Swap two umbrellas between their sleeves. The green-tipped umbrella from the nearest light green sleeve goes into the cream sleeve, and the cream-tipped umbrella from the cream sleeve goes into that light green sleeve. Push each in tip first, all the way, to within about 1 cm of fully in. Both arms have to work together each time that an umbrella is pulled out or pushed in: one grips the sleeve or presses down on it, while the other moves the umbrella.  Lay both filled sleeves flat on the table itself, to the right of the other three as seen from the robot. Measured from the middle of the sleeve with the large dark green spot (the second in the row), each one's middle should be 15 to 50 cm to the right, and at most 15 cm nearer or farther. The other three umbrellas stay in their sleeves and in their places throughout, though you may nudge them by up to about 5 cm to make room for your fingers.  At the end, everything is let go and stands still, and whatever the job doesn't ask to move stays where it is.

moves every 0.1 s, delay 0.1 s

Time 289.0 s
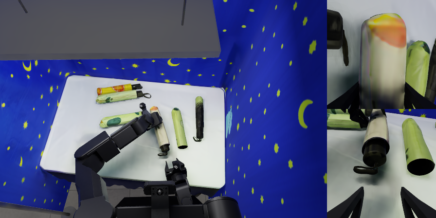C564 R511811326476543587596499527053e562794218 L493811381541583539581448525055e415758319

L514506497501502498490
L514504497
L515501497501503498490
L515499498502503498490
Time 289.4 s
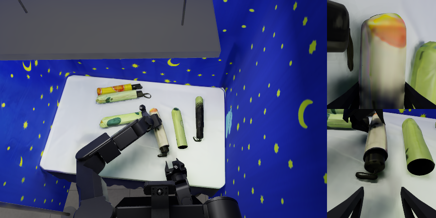C564 R511811326476543587596499527053e562794218 L493816381541583538581448525055e416760319

L515500498502502498490
L515500497501502498490
L515500497501503498490
L513500498501502498490
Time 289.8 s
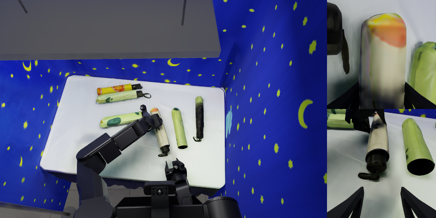C564 R511811326476543587596499527053e562794218 L494816382543581539581446524055e416760319

L511499498
L511498498
L511499497
L511499497
L511499497
L511499497
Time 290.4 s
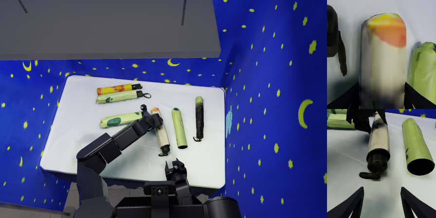C564 R511811326476543587596499527053e562794218 L494816382543581540581446523055e417761319

L509499497
L508499497
L507499497
L505499497
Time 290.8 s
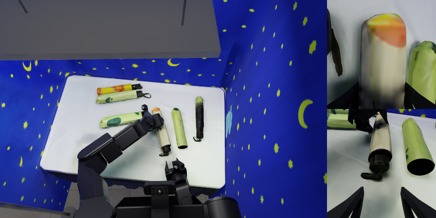C564 R511811326476543587596499527053e562795218 L496816382543581540581446523055e418761319

L503499498
L502499499
hold
R499503505
R497505510
R494511520
R491514524
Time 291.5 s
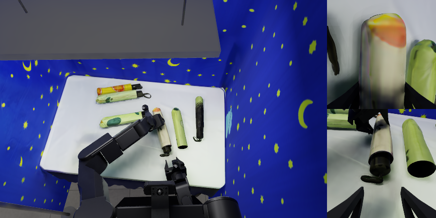C564 R511812330476542587596499527053e561796221 L497816382544581540581445522055e418761319

R493512518499501501500
R495510514
R496509512
R496507515
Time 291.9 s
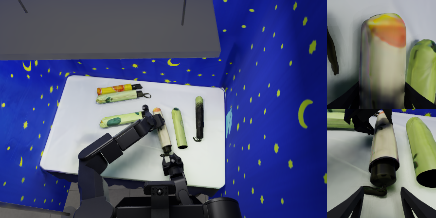C564 R508816336476543587596499527053e558798227 L497816382544581539581445522055e418761319

R498504511e503503514
R498505508e505502512
R496504506
R498505506
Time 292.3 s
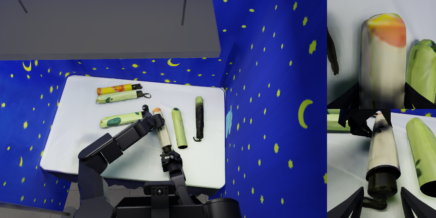C564 R507816340477542588597500525053e558799232 L497816382544581539581445522055e418761319

R499504507
R499504504
R499503505
R498504505
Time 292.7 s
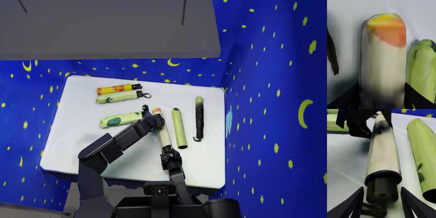C564 R507816342477542588597500526053e558800234 L497816382544581539581445522055e418761319

R499503505e504501509
R499502502e505501506
R498502499
R501503499
